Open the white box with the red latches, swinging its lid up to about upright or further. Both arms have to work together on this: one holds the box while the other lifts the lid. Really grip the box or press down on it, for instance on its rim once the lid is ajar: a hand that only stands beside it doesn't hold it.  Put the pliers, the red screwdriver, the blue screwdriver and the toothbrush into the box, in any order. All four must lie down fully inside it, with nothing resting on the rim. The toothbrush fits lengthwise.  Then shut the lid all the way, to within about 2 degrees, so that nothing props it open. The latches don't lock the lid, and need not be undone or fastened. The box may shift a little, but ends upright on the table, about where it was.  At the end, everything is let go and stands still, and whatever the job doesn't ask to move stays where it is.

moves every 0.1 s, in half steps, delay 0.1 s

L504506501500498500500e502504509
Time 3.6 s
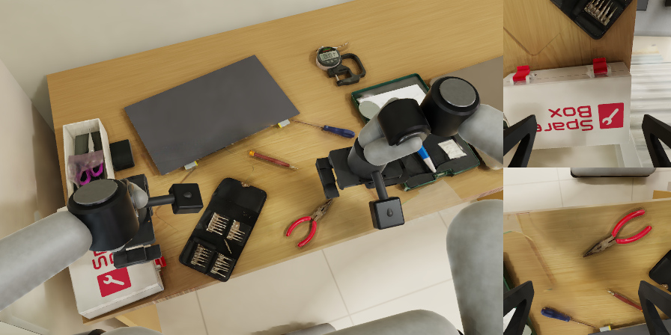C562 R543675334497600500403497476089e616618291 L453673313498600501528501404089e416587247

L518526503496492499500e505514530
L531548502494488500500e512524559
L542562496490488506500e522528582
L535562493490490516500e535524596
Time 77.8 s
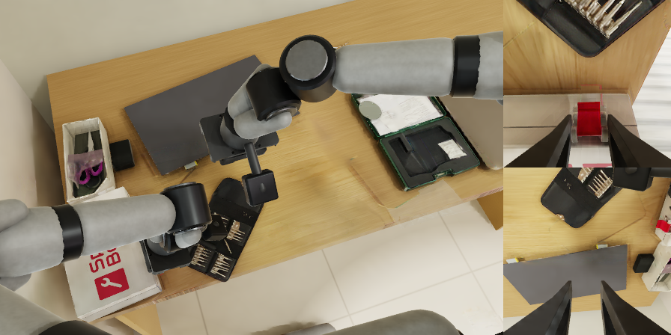C562 R490656342483597518407490464024e581578315 L455699309472595488538500408036e430596276

L503500503501502498512
hold
hold
hold
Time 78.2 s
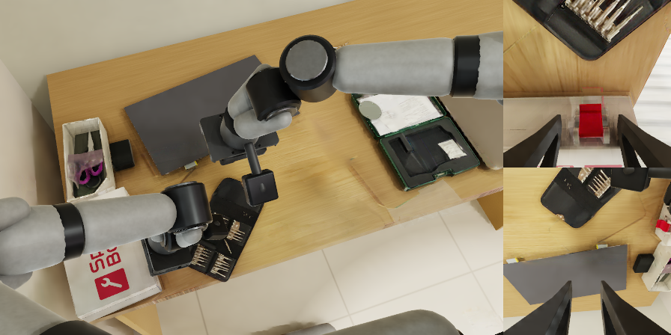C562 R490656342483597518407490464024e581578315 L456699310472595489537500407047e430595277

L505470503
L511440505
L511416507
L502412507
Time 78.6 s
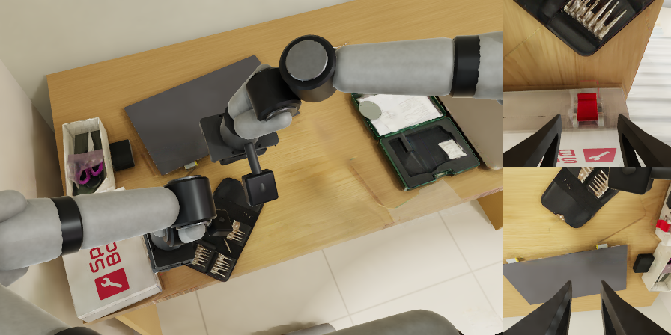C562 R490656342483597518407490464024e581578315 L458690310473595489536499407047e431590276

L498444506
L497480503e506478500
L497500495
hold
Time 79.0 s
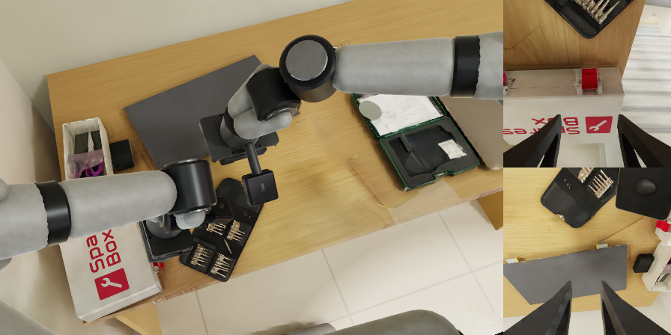C562 R490656342483597518407490464024e581578315 L458683309472595487537499407047e431583275

L501498504
hold
hold
hold
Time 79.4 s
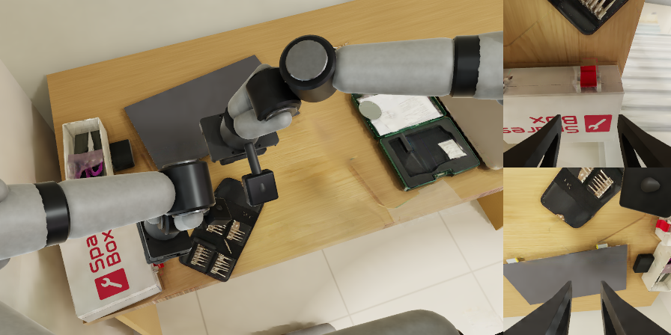C562 R490656342483597518407490464024e581578315 L458683310472595488537499407047e431582274

hold
hold
hold
hold
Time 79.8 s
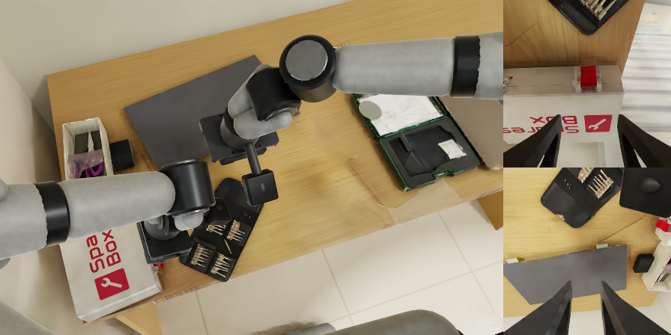C562 R490656342483597518407490464024e581578315 L458683310472595488537499407047e431582275

hold
hold
hold
hold
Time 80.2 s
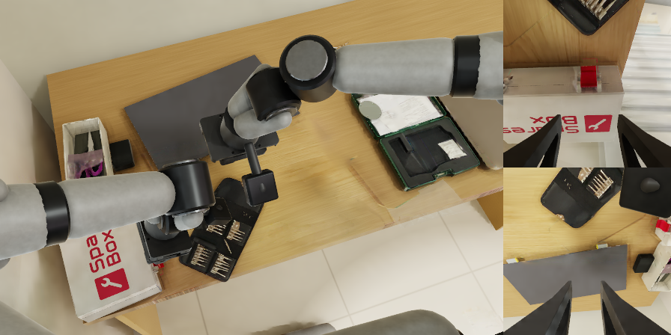C562 R490656342483597518407490464024e581578315 L458683310472595488537499407047e431582275

hold
hold
hold
hold
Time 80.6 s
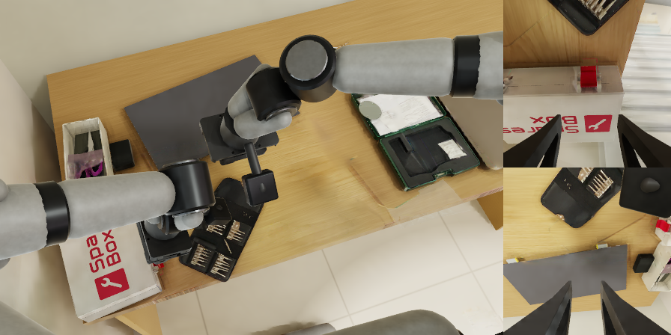C562 R490656342483597518407490464024e581578315 L458683310472595488537499407047e431582275

done
